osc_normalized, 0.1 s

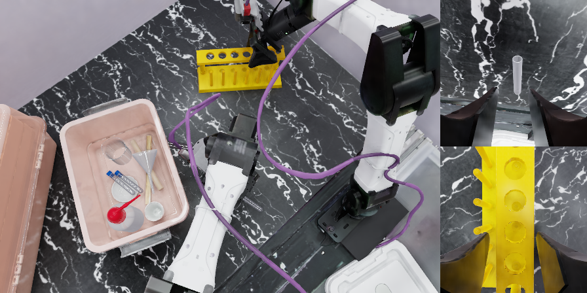R 454 -364 92, 43 62 -66, 80 -60 -4, 54. L 203 -106 52, -1 3 -100, 22 -97 -3, 37. Camera 152 6 776, 23 -20 -95, -66 -76 1

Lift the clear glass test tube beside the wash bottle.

[0.000, -0.003, -0.001, 0.000, 0.000, 0.000, -0.18, 0.001, 0.001, -0.012, 0.000, 0.000, 0.000, 0.21]
